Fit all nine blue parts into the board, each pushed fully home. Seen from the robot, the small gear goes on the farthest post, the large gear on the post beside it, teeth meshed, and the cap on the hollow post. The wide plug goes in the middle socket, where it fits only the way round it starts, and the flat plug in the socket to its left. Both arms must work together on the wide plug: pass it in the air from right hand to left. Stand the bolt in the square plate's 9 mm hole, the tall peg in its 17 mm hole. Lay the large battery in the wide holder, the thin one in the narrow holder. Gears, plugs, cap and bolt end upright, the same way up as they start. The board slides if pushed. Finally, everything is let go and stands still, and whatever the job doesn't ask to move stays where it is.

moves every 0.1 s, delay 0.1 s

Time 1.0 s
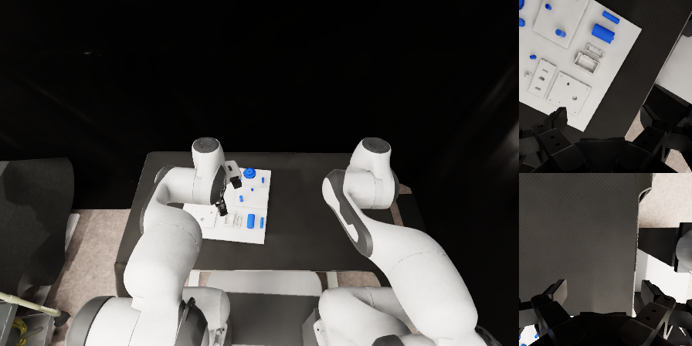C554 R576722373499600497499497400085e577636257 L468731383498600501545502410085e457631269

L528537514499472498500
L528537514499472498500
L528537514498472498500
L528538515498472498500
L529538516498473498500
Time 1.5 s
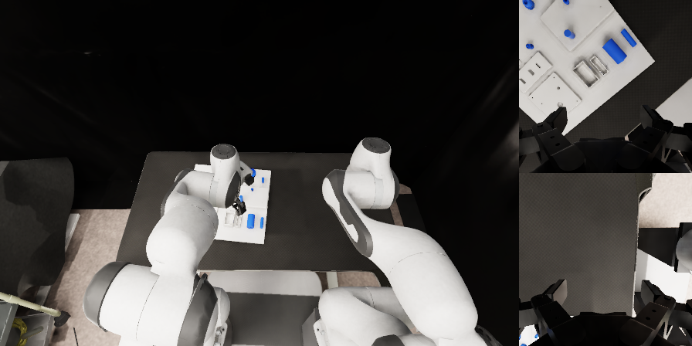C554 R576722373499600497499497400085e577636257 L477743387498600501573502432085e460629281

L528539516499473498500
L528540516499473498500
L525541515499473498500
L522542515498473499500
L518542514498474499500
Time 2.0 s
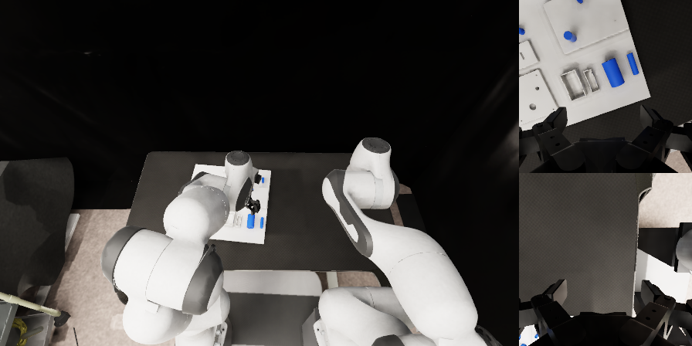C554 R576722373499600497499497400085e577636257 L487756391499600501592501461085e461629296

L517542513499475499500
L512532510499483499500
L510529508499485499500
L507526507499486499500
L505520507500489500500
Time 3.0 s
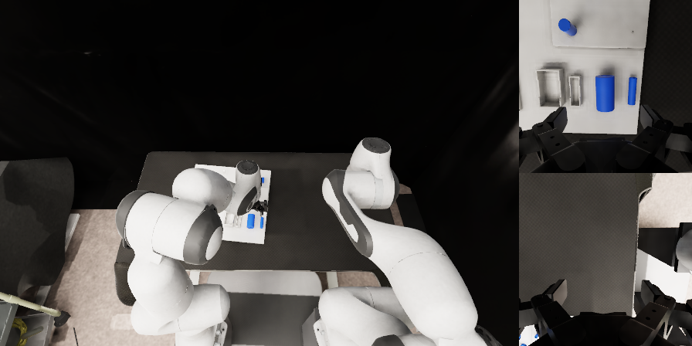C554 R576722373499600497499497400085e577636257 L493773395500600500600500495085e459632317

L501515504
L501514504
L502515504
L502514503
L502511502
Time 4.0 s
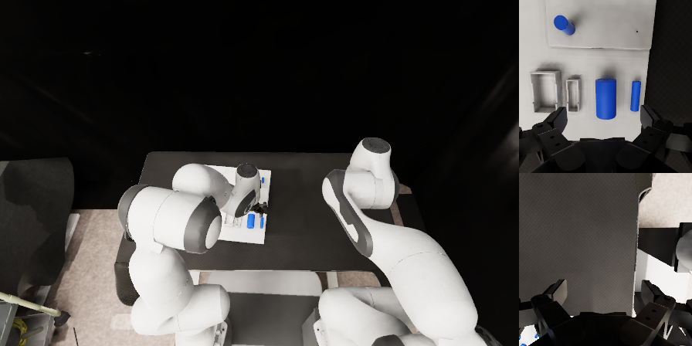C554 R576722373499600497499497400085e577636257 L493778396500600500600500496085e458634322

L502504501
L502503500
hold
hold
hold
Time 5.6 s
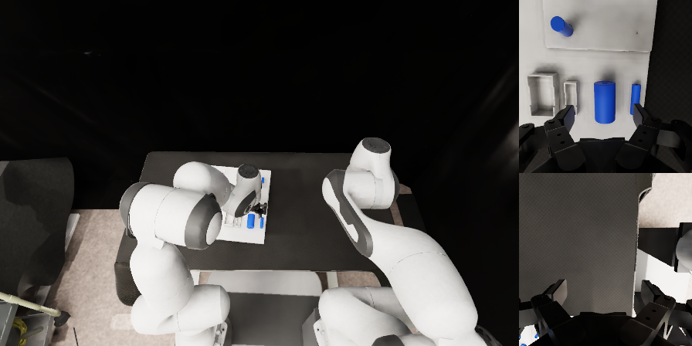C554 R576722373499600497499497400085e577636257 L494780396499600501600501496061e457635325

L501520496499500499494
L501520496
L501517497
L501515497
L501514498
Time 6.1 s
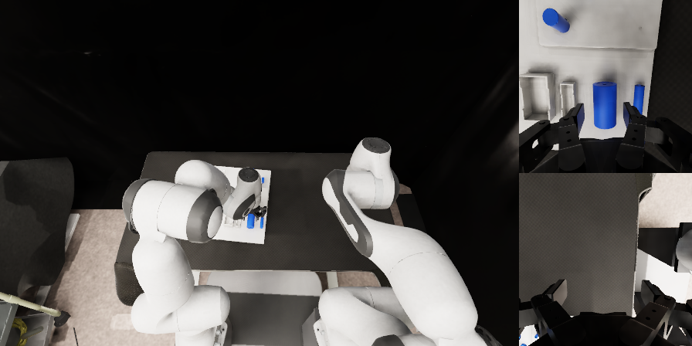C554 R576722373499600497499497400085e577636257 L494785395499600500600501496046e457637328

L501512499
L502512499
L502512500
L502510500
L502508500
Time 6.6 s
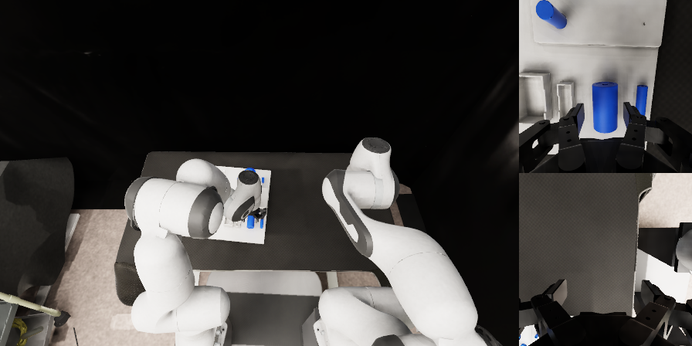C554 R576722373499600497499497400085e577636257 L493788395499600501600501496046e457638331

L502506501
L502505501
L502504502
L502504501
L501503501
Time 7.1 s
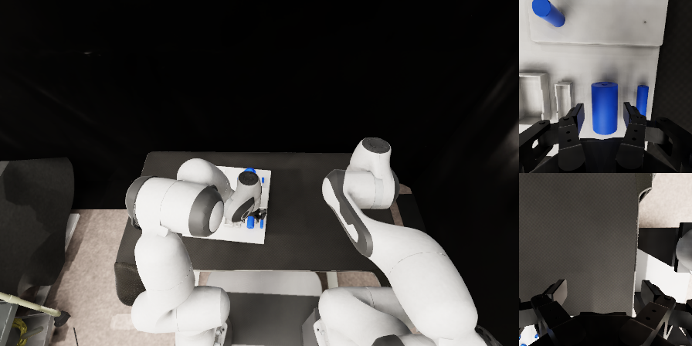C554 R576722373499600497499497400085e577636257 L494789395499600500600501496046e457638332

L501502501
hold
hold
hold
hold
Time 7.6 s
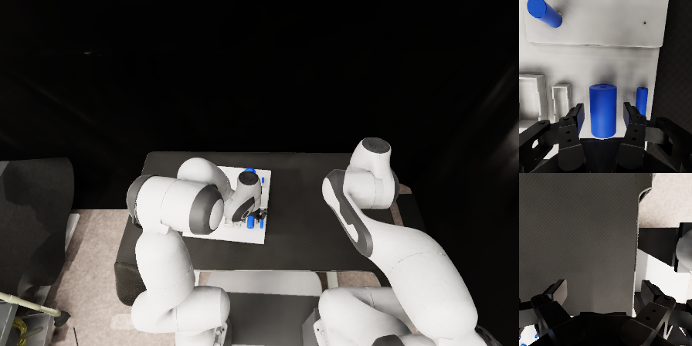C554 R576722373499600497499497400085e577636257 L494790395500600500600500496046e457639333

hold
L499499499500501500460
L499499499500501500460
L499499499500501500460
L499499499500501500470
L499499499500501500470
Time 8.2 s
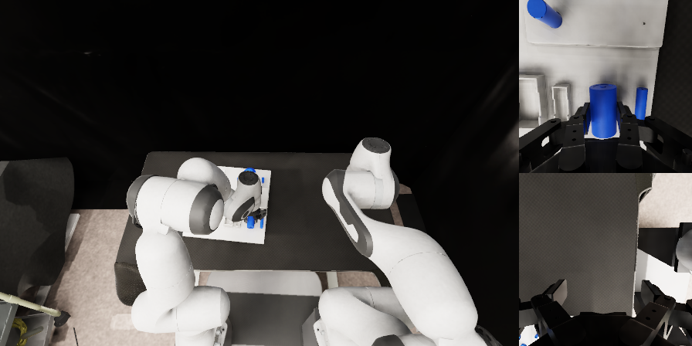C554 R576722373499600497499497400085e577636257 L494790395500600500600500496030e457639333

L499499499500501500470
hold
hold
hold
hold
L499492499
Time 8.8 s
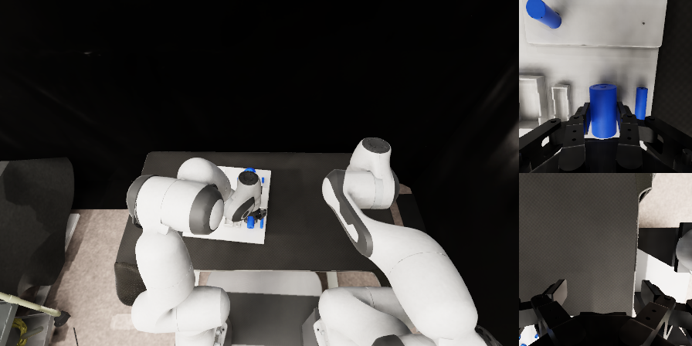C554 R576722373499600497499497400085e577636257 L494790395500600500600500495030e457639333

L498485499
L489477501
L478470502500500500490
L464471502499501501490
L455475501
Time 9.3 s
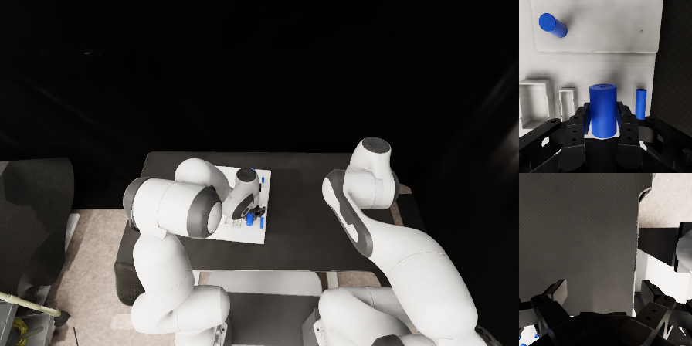C554 R576722373499600497499497400085e577636257 L492785397501600501600499493030e456637330

L461482497
L466488495499500500490
L472493494
L476495495498500500490
L482496495
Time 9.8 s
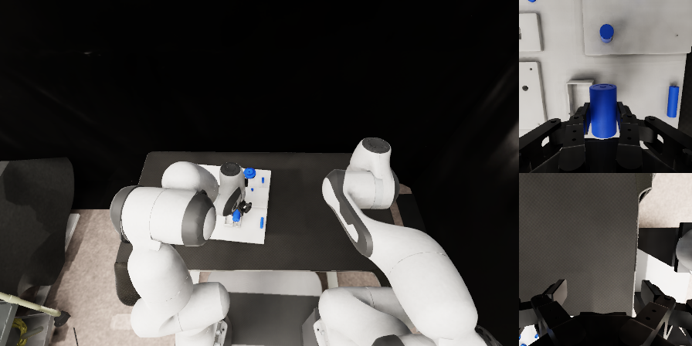C554 R576722373499600497499497400085e577636257 L478780399500600501600500491030e454634324

L484497496
L486497496
L487498495499499500490
L487498495
L489498495
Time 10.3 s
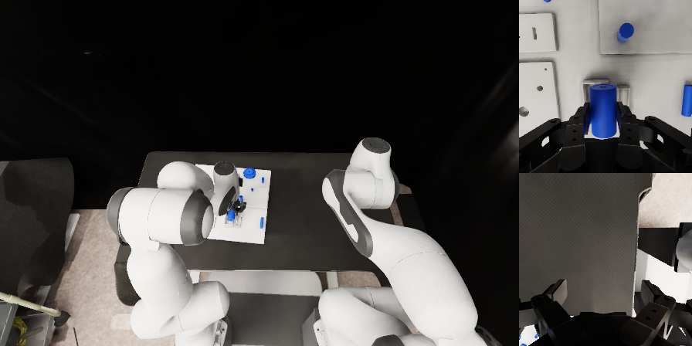C554 R576722373499600497499497400085e577636257 L473781400499600501599501490030e453634324

L491500496
L493503496
L495505496
L497504496
L498504497
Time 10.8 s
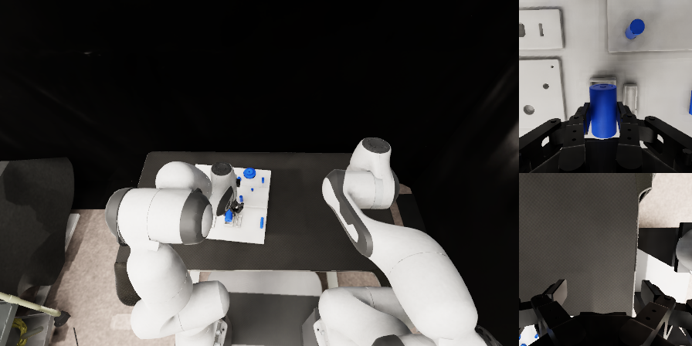C554 R576722373499600497499497400085e577636257 L470781399499600500600501490030e452634324

L499503498
L499503499
L499503499
L499503499
L499503499
L500502499
hold
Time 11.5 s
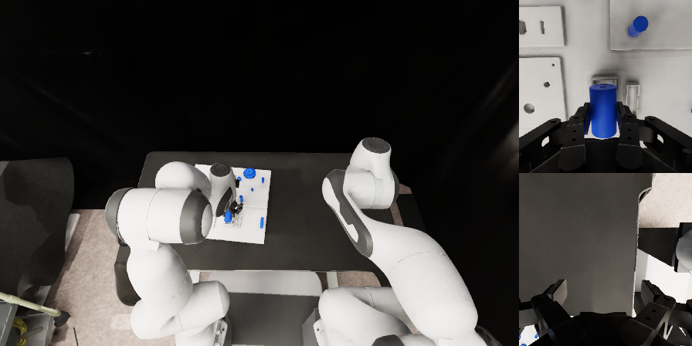C554 R576722373499600497499497400085e577636257 L470782398499600500600501491030e452634324

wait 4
L501502500
L501505501500501499490
L501506501
L501508500
L500508500
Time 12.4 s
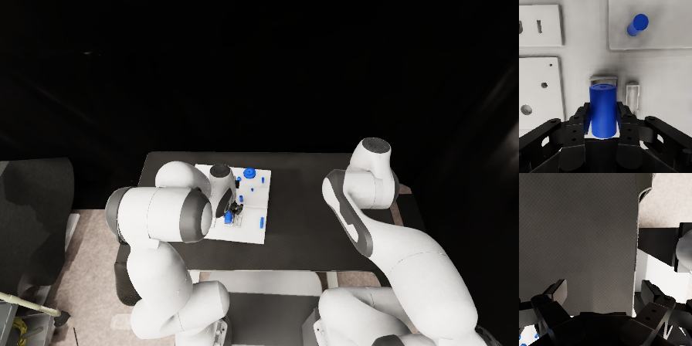C554 R576722373499600497499497400085e577636257 L470783398500600500600500491030e452635325

L500507501
L500506501
L500505502
L500506502
L500508502
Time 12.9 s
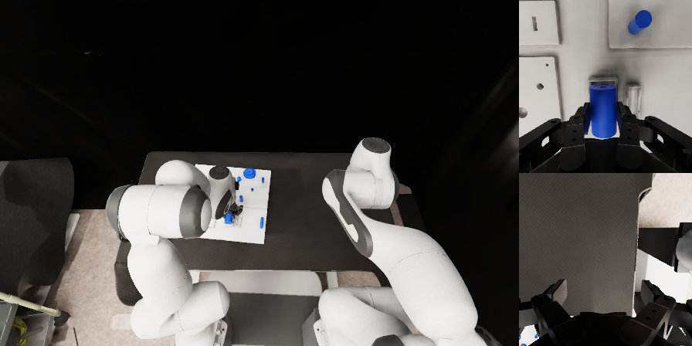C554 R576722373499600497499497400085e577636257 L470785398501600500600499491030e451636327

L500507503
L501507503
L501504504
L502503504
L502501504
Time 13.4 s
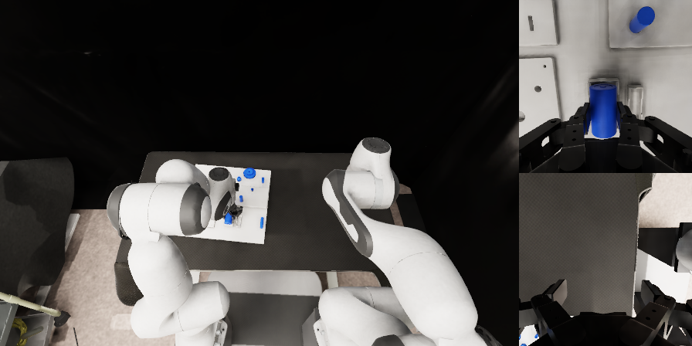C554 R576722373499600497499497400085e577636257 L470787398501600501599499489030e451637329

L501501504
L501500504
L501500504
L501500504
L501500504
L501500503
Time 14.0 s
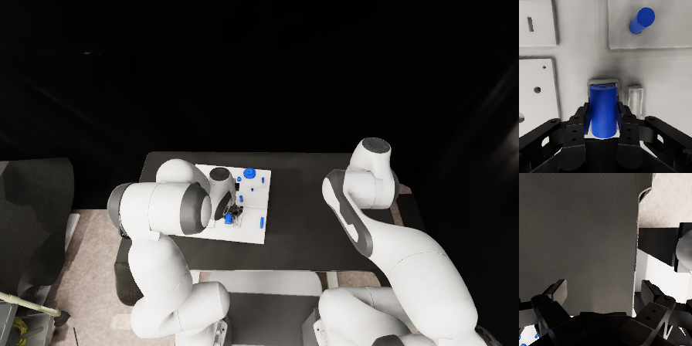C554 R576722373499600497499497400085e577636257 L470788399501600501599499490030e450637329

hold
hold
hold
L499499501500500501514
L499499501500500501512
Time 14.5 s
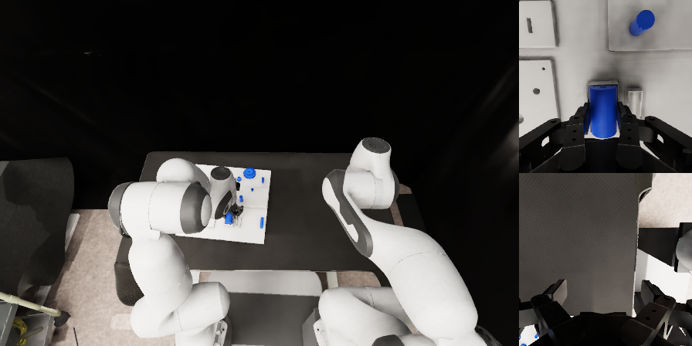C554 R576722373499600497499497400085e577636257 L470788399500600500600500490030e451637330

L499499501500500500512
L500499501500500500507
hold
L500501497
L500501497
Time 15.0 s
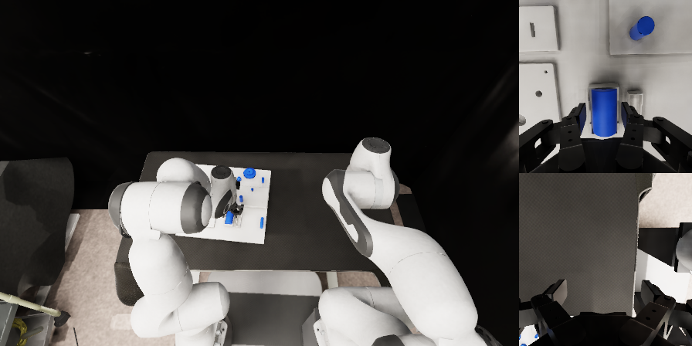C554 R576722373499600497499497400085e577636257 L470787400500600501600500490042e451637330

L500501497
L500501497
L500501498
L500500498
L500491498
L500481498
L513476496
L526471495
L537474493
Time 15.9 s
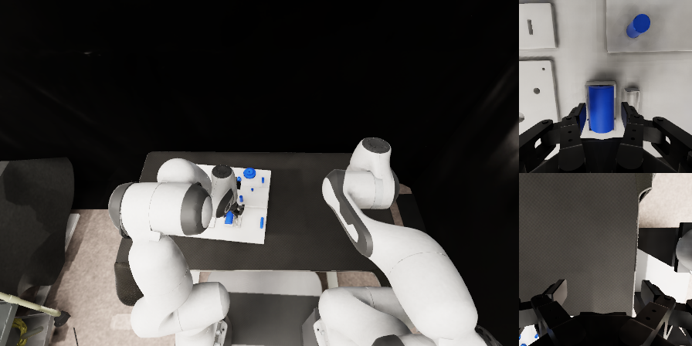C554 R576722373499600497499497400085e577636257 L472786399500600499600500490042e452637329

L545479491
L544485491
L545491491500497500500
L544494493500497500500
L536496495
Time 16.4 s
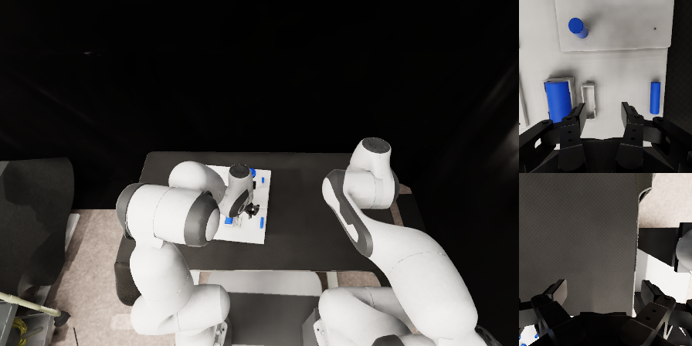C554 R576722373499600497499497400085e577636257 L488781397500600500599500489042e456635325

L533499497
L529502499
L526505500
L519505501
L516506502
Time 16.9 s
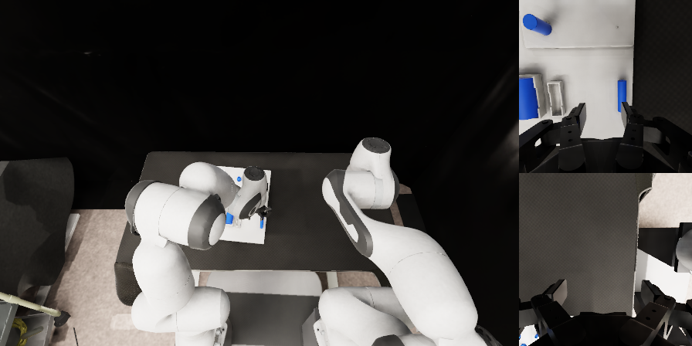C554 R576722373499600497499497400085e577636257 L500781394500600500600500491042e460635326

L513507503
L512507503
L512506503500499500500
L510505504
L508506505
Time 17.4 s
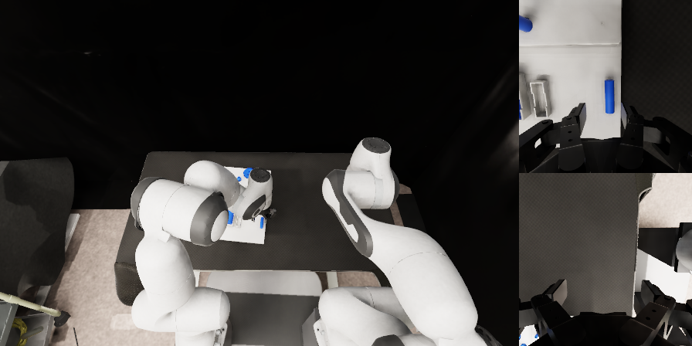C554 R576722373499600497499497400085e577636257 L504783393500600499600500491042e461637328

L506508506
L505509506
L504507506
L504504506
L504502506
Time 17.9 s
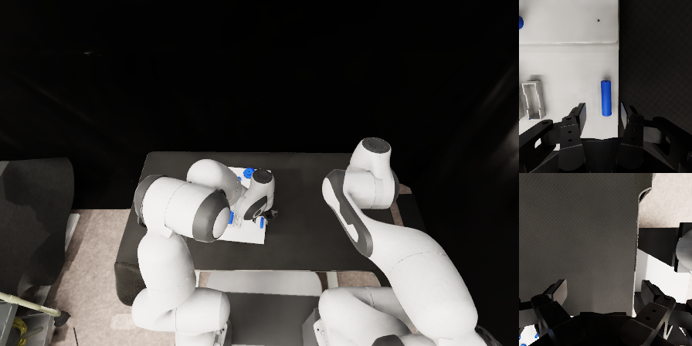C554 R576722373499600497499497400085e577636257 L505786393499600498600501491042e461638331

L504500506
L504500506
L504500506
L504500505
L502501503
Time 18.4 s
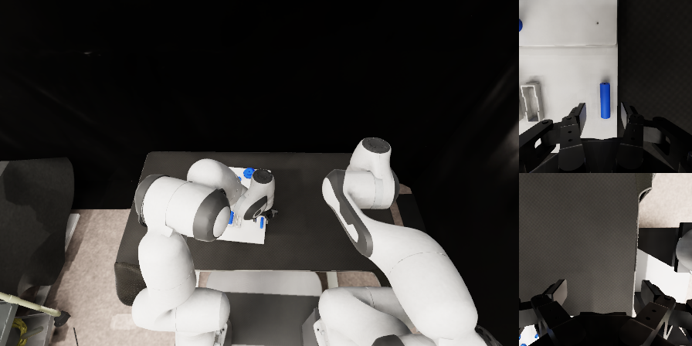C554 R576722373499600497499497400085e577636257 L506786394499600499600501491042e461639331

L501501502
hold
hold
hold
hold
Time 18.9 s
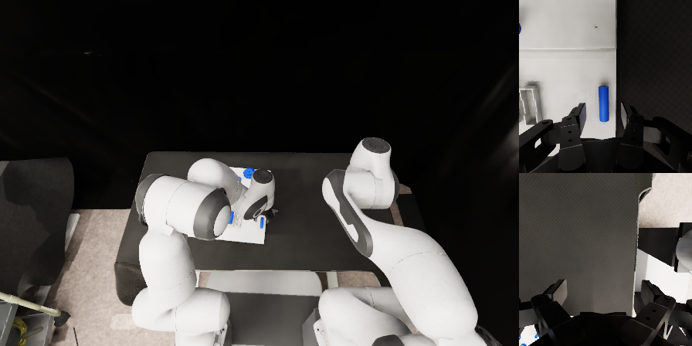C554 R576722373499600497499497400085e577636257 L506786395500600500600500492042e462639332

hold
L500504500500500500488
L500507499500500500488
L500508499500500500488
L500509499
L500510499
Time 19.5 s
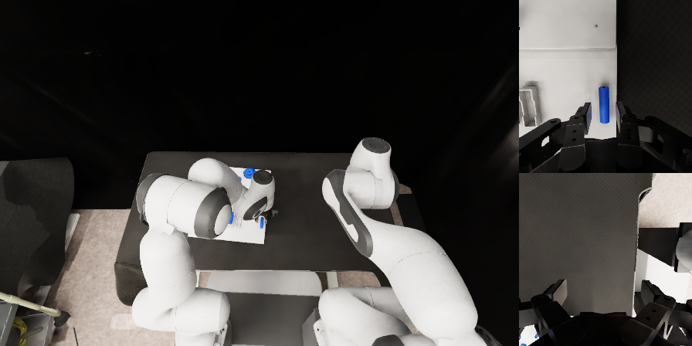C554 R576722373499600497499497400085e577636257 L506788395500600500600500492030e462640333

L500508500
L501508500
L501508501
L501505501
L501503501
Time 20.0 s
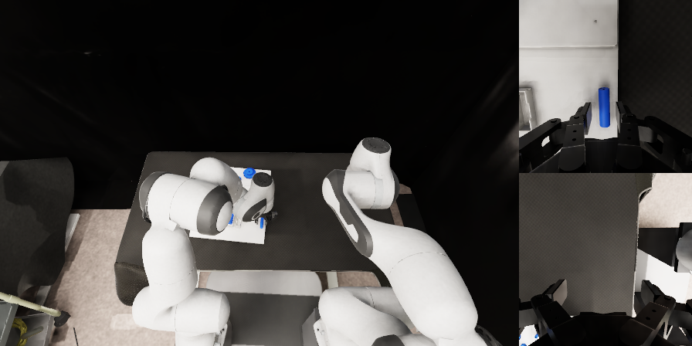C554 R576722373499600497499497400085e577636257 L506791394500600500600500491030e462641335

hold
hold
hold
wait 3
L500500500500500500470
L500500500500500500470
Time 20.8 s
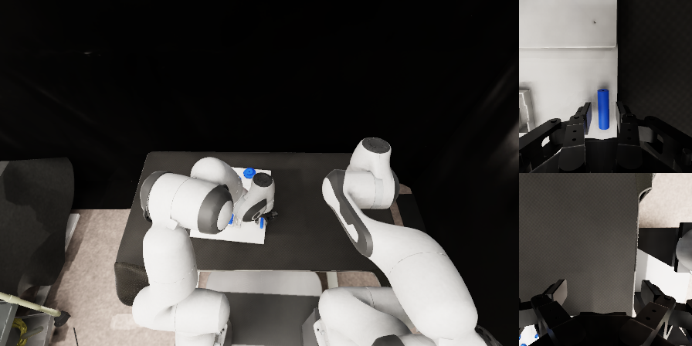C554 R576722373499600497499497400085e577636257 L506791395500600500600500492030e462641336

L500500500500500500471
L500500500500500500486
L499501499500500500487
L500501499500500500487
L500500499500500500487
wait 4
L499493499
L498486500
L487478501
L476471502
L461471502
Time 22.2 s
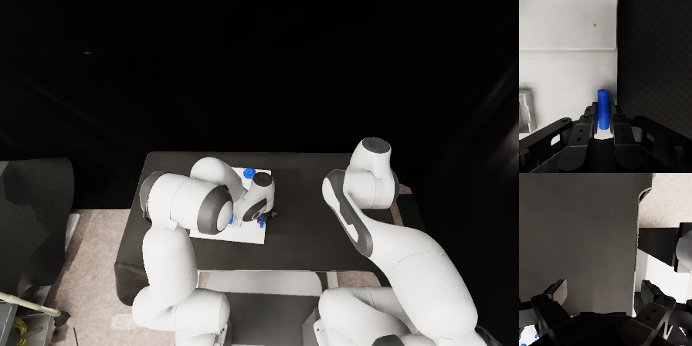C554 R576722373499600497499497400085e577636257 L506790396500600500600500492013e462641335

L449474499
L453480494
L457486491
L464490490
L470492491
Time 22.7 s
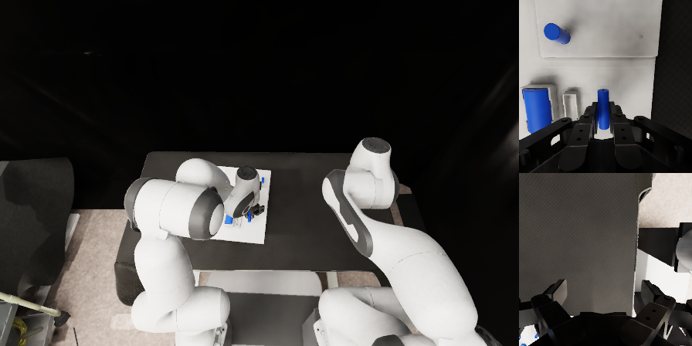C554 R576722373499600497499497400085e577636257 L492785398500600501600500492013e458637330

L478492492
L480494493
L481495493499502499490
L482495493
L482496494
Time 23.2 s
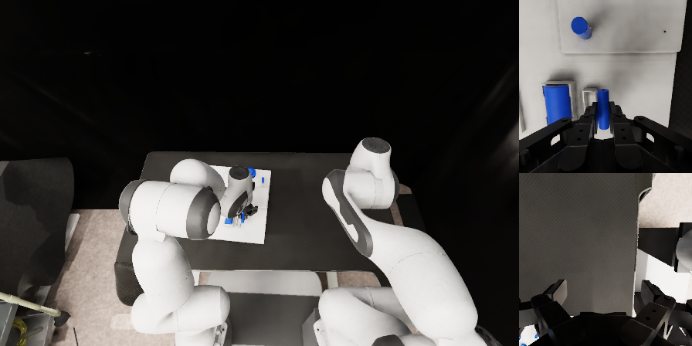C554 R576722373499600497499497400085e577636257 L485785398499600500600501491013e456637329

L484495494
L488498494
L491500494
L493502494
L495501495
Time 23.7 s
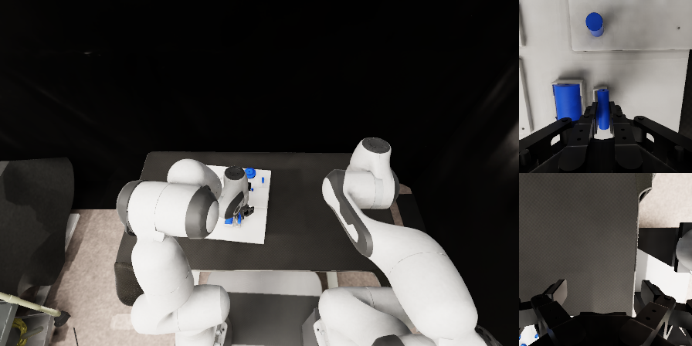C554 R576722373499600497499497400085e577636257 L482786398500600500600500491013e455637329

L496501495
L496500496
L497500496
L497500496
L497500496
L497500496
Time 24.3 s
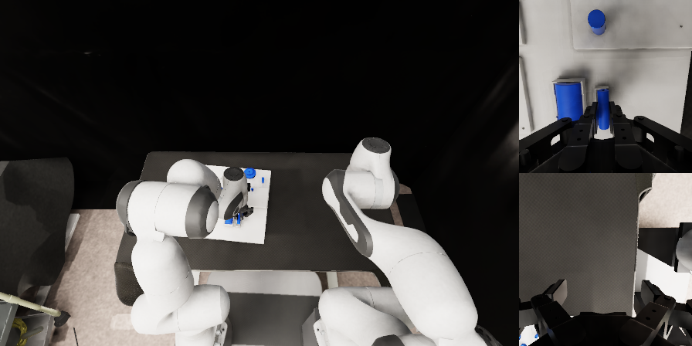C554 R576722373499600497499497400085e577636257 L481787397500600500600500491013e455637329

L497499497
L498498498
L499498499
L499497500
L500497500
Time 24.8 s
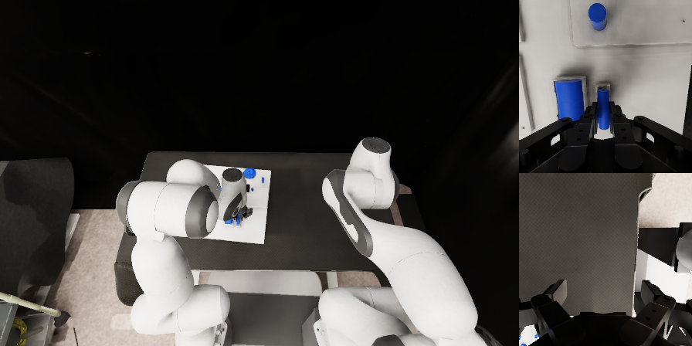C554 R576722373499600497499497400085e577636257 L481787396500600499600500490013e455637329

L500497500
L500497500
L500497499
L500498499
hold
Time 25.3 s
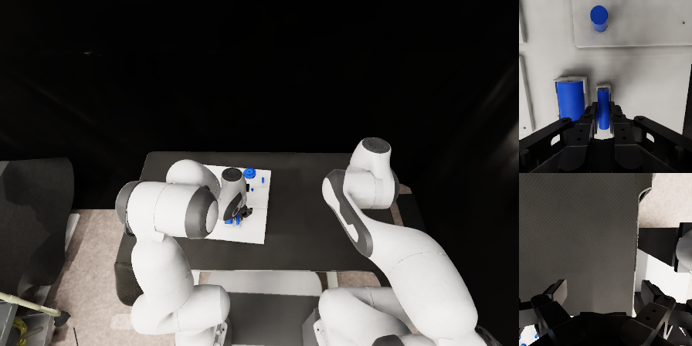C554 R576722373499600497499497400085e577636257 L480787397501600500600499490013e455636329

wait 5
L500502500
L501504501
L501505501
L501506501
L501507501
L501508501
L501508501
L501508502
L501508502
L501508502
L501508503
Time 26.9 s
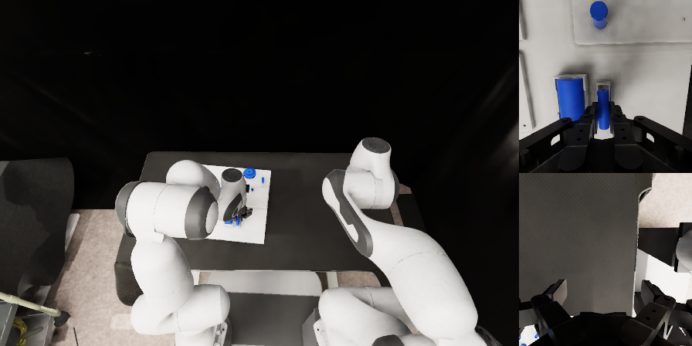C554 R576722373499600497499497400085e577636257 L480787396500600499600500490013e455636328

L501507503
L502504503
L503502503
L502501503
L502501503
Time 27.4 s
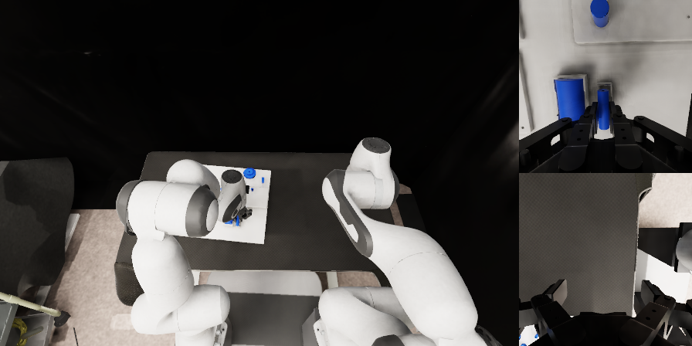C554 R576722373499600497499497400085e577636257 L480788396500600500600500490013e454637330

L502501503
L502501503
L501501502
hold
hold
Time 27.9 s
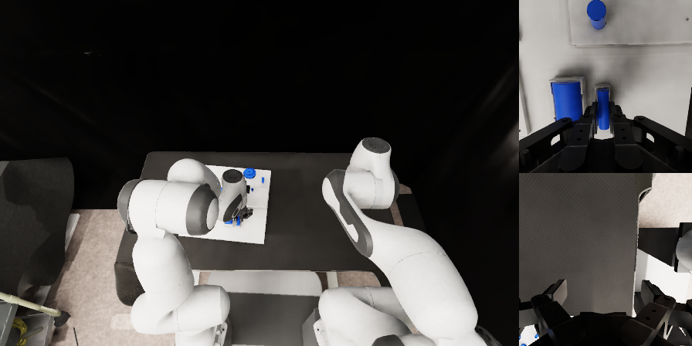C554 R576722373499600497499497400085e577636257 L481789396501600499600499490013e454638331

L499498500
L499498500
L499498500
L499498500
L499498500
L499498500
L499498500501500501514
L499498500501500501507
L499498500501500501507
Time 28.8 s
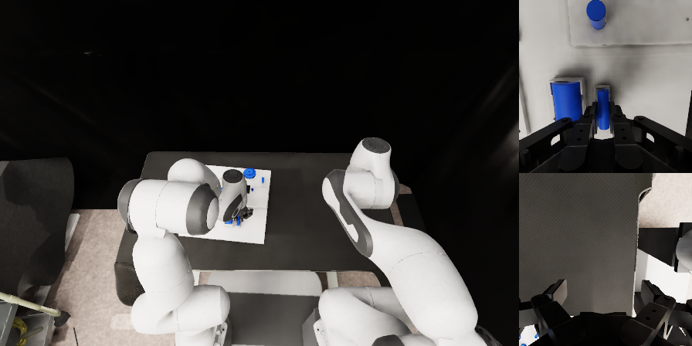C554 R576722373499600497499497400085e577636257 L481789397500600500600500490017e454638331

L499498500
L500498499
L500498498
L500498498
L500498498
L499499498
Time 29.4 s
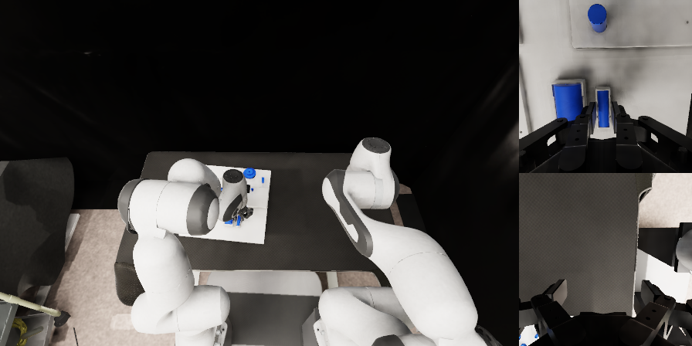C554 R576722373499600497499497400085e577636257 L481789397500600500600500490020e455638331

L499500497
L499491497
L499482497
L500472507
L501465516
L503468529
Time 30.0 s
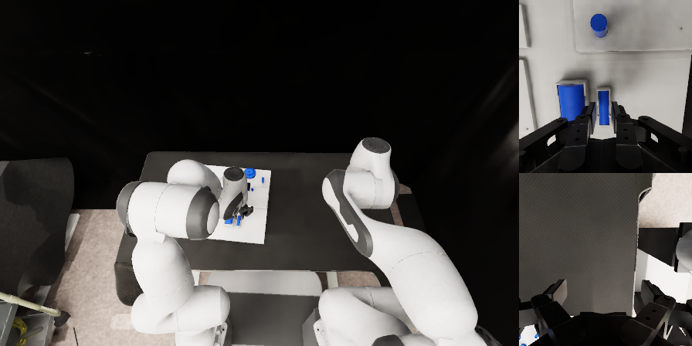C554 R576722373499600497499497400085e577636257 L481784398499600501600502491020e455636328

L504474538
L505485535497500497500
L506495534497500497500
L507502531496501496500
L507508529496501496500
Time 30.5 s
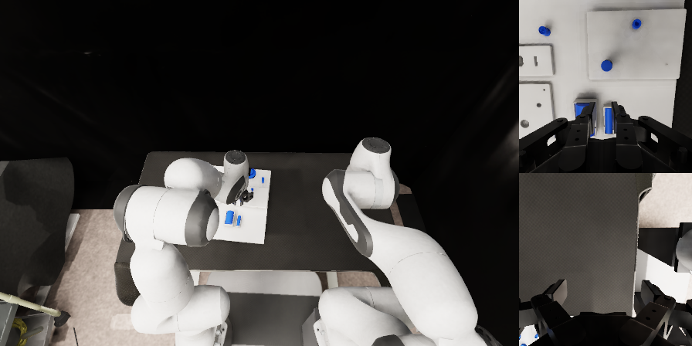C554 R576722373499600497499497400085e577636257 L480773410497600504600504492020e456635324

L506510522496501496500
L505512520496501497500
L504511518496501497500
L504510517496501497500
L504510517497502498500
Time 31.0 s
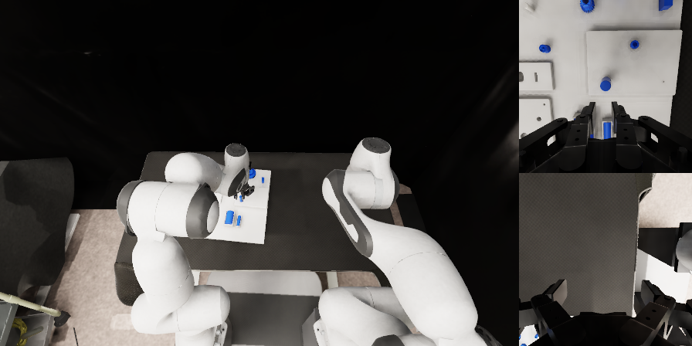C554 R576722373499600497499497400085e577636257 L481774416498600503600502492020e455637329

L504509515497502498500
L503512513497502498500
L503514512497502498500
L503515511497502498500
L503513509497502499500
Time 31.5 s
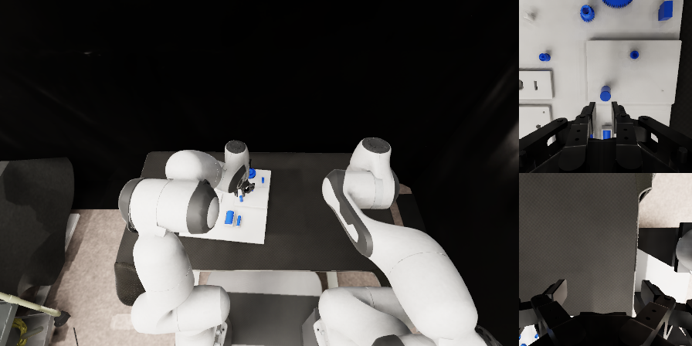C554 R576722373499600497499497400085e577636257 L482774420499600502600502493020e455638332

L503511508497502499500
L502510506497503499500
L502509505498503499500
L502508505498502499500
L502508505498502499500
